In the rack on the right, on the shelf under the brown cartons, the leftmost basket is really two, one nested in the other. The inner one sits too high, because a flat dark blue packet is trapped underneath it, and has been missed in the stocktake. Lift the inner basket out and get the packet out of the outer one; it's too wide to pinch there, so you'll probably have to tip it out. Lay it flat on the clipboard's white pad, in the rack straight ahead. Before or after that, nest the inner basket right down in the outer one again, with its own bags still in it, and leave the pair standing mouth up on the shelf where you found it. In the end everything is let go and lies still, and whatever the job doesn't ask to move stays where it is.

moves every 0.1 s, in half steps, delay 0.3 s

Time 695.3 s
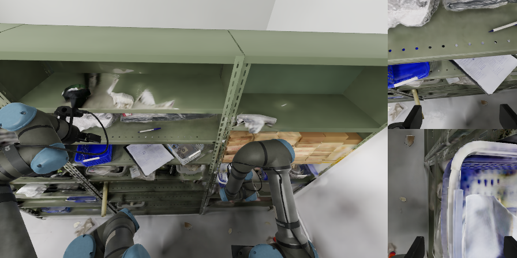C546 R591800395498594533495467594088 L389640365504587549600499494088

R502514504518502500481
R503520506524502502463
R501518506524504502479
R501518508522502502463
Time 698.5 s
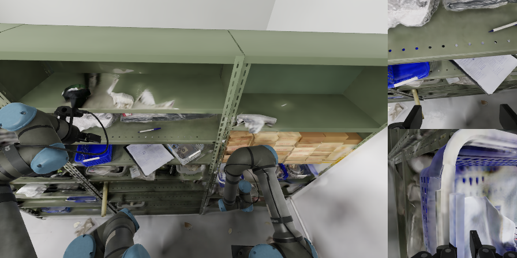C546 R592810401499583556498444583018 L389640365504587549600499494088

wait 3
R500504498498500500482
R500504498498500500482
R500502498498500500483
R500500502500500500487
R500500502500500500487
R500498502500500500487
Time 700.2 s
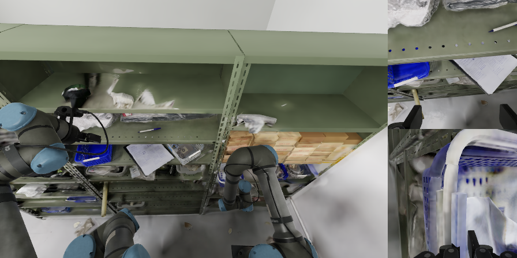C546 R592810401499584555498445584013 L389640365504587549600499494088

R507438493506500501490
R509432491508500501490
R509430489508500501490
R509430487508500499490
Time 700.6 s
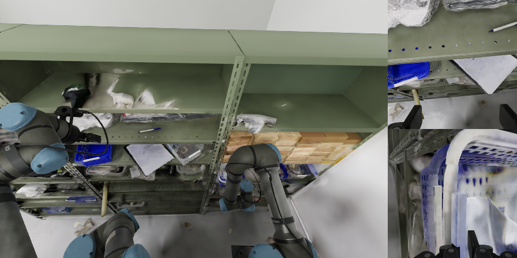C546 R593802399499583556498444583013 L389640365504587549600499494088

R511428487506500499490
R511426485506500499490
R507452493
R502480498
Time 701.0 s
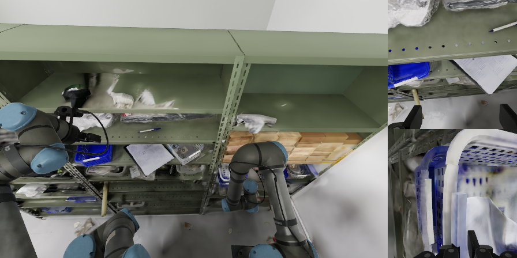C546 R594790396498581559498441581013 L389640365504587549600499494088

hold
hold
hold
R510500501
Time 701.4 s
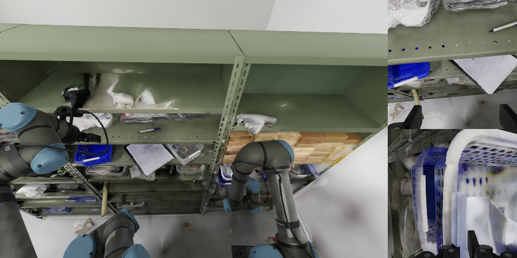C546 R596784395498580560498440580013 L389640365504587549600499494088

R524500502
R534500501
R534502499
R532500499
R532500501
R532500501
R532500503
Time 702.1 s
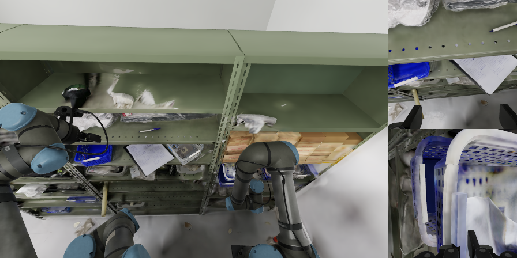C546 R601784395498580560498440580013 L389640365504587549600499494088

R522498502
R522498502500502500490
R524498502
R532500501
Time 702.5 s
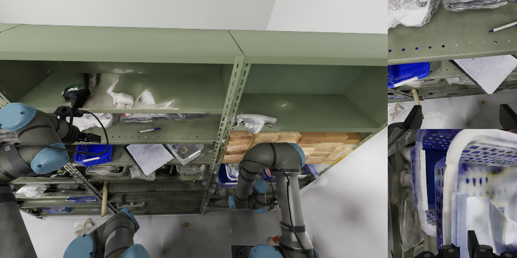C546 R607784395498580560498440580013 L389640365504587549600499494088

R532498501
R532498501
R534498501
R532500501500502500490
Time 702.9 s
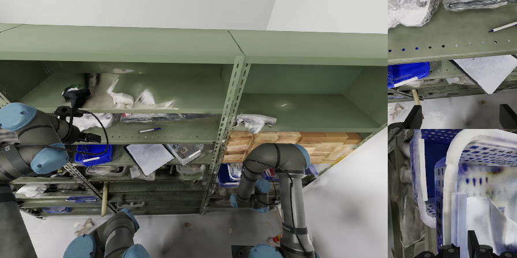C546 R612784395499580560498440580013 L389640365504587549600499494088

R534500501
R522498502
R522498502
R524498502
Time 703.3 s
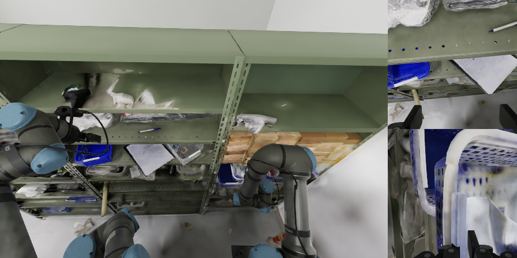C546 R618784395499580560499440580013 L389640365504587549600499494088

R534498503
R534498501
R532498503500502500490
R532500501
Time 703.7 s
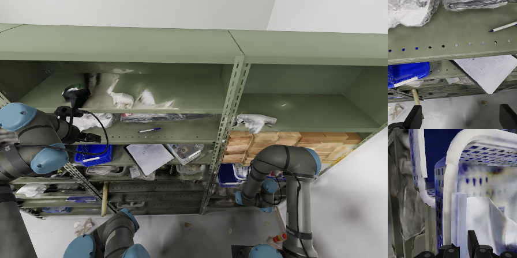C546 R622785395499580560499440580013 L389640365504587549600499494088

R532498503
R532498501
R522498502
R522498502
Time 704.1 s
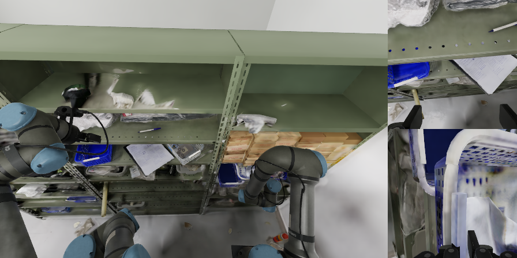C546 R629785396500580560500440580013 L389640365504587549600499494088

R526498501
R534498501500502500490
R532498501
R532498501
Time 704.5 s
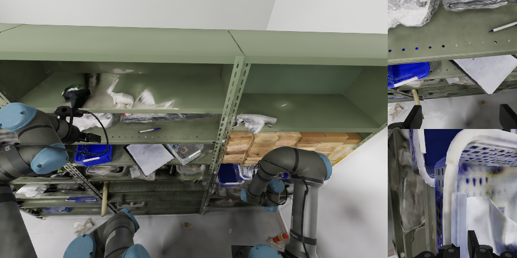C546 R634785396500580560500440580013 L389640365504587549600499494088

R532498501
R534498503
R532498503
R522498502
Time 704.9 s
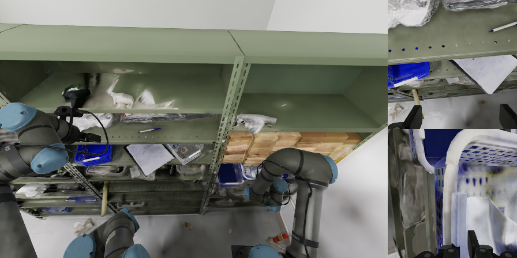C546 R640785396500580560501440580013 L389640365504587549600499494088

R522498500500502500490
R524498502
R534498501
R532498503
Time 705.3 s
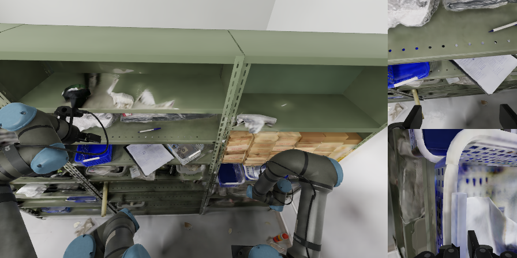C546 R644785396501580560501440580013 L389640365504587549600499494088

R534500501
R532500501
R534500499498502500490
R532502499
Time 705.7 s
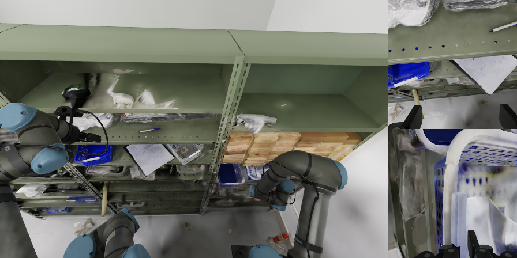C546 R650785396501580560501440580013 L389640365504587549600499494088

R522500500
R522498502
R524500502
R534500501
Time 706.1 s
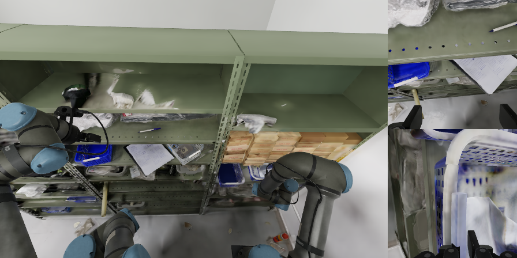C546 R656785396502581559502441581013 L389640365504587549600499494088

R532502501
R532502499
R532502499
R532502499500502500490
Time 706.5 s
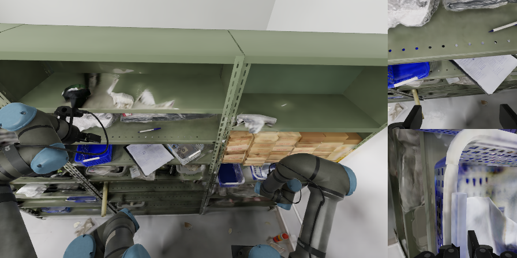C546 R661785396502581559502441581013 L389640365504587549600499494088

R532504499
R520502500
R522502498
R524502500
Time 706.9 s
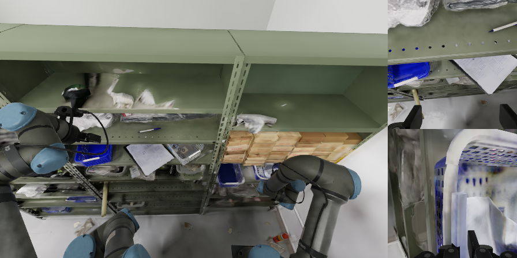C546 R666785396502581559502441581013 L389640365504587549600499494088

R534502501
R532504499
R532504499498502500490
R532502499
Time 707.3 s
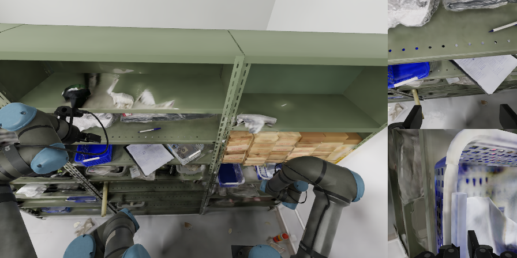C546 R672785396502581559502441580013 L389640365504587549600499494088

R532502499
R532502499
R520504500
R520504500
